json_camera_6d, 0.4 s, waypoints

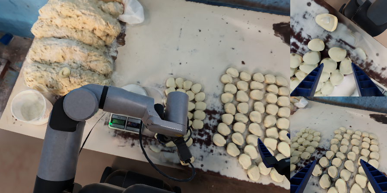R 451 152 664, -13 -61 78, 99 -15 4, 102. L 111 174 798, 8 45 89, -90 41 -13, 64. Camera 892, 0 -29 -96
{"right": {"position": [0.451, 0.152, 0.664], "rotation": [-0.092, -0.774, -0.626, 0.988, -0.151, 0.042], "gripper": 0.102}, "left": {"position": [0.111, 0.174, 0.798], "rotation": [0.420, 0.797, -0.435, -0.904, 0.407, -0.127], "gripper": 0.064}}

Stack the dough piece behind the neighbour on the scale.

{"right": {"position": [0.451, 0.152, 0.664], "rotation": [-0.092, -0.774, -0.626, 0.988, -0.151, 0.042], "gripper": 0.102}, "left": {"position": [0.116, 0.192, 0.838], "rotation": [0.419, 0.799, -0.431, -0.905, 0.408, -0.121], "gripper": 0.065}}
